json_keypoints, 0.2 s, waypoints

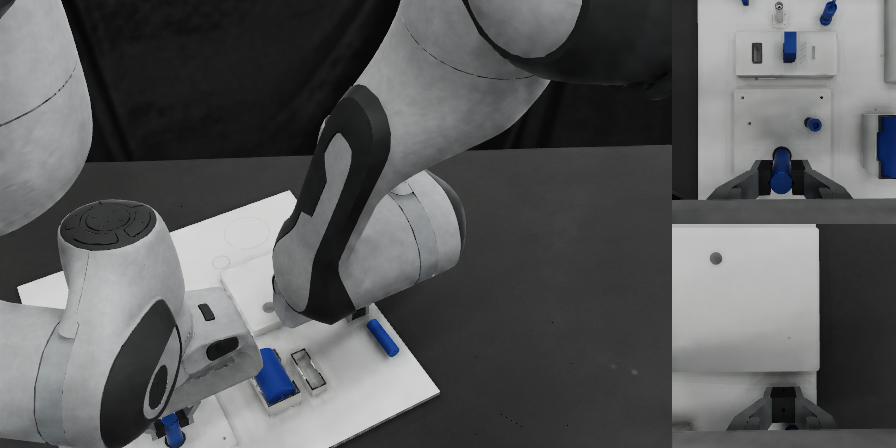R 429 -31 17, 0 0 -100, 39 -92 0, 0. L 277 177 50, 0 0 -100, 39 -92 0, 15. Camera -123 48 706, 71 -7 -70, -10 -99 0
{"right": {"points": [428.8, -31.1, 136.7, 424.8, -22.0, 16.7, 432.6, -40.4, 16.7]}, "left": {"points": [276.5, 176.9, 169.9, 283.7, 160.7, 49.9, 269.9, 193.3, 49.9]}}

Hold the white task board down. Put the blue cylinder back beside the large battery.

{"right": {"points": [429.6, -31.5, 127.9, 425.8, -22.3, 7.9, 433.6, -40.7, 7.9]}, "left": {"points": [276.5, 176.9, 169.9, 282.7, 163.1, 49.9, 270.9, 190.9, 49.9]}}
